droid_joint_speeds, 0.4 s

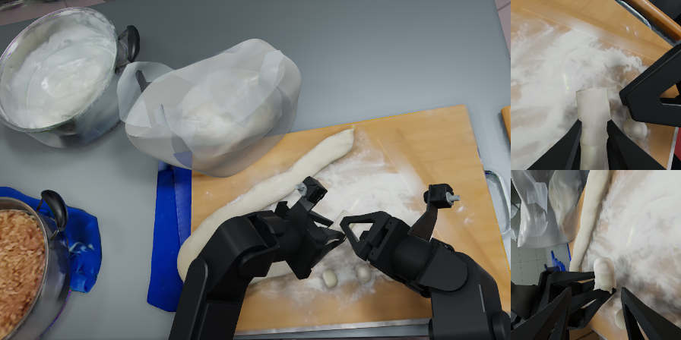R joints -30 -4 26 -81 -71 -36 53, 518 83 88, 37 79 -49, -9 -49 -86, 50. L joints 26 -13 -9 79 43 -29 -71, 516 119 56, 39 -61 -69, -65 -72 27, 21. Camera 358 17 747, 31 33 -89, 23 -94 -27

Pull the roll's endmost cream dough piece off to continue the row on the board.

[-0.17, -0.02, 0.09, 0.44, -0.04, 0.41, -0.03, 0.50, 0.01, 0.00, 0.00, -0.02, 0.01, 0.00, -0.01, 0.80]
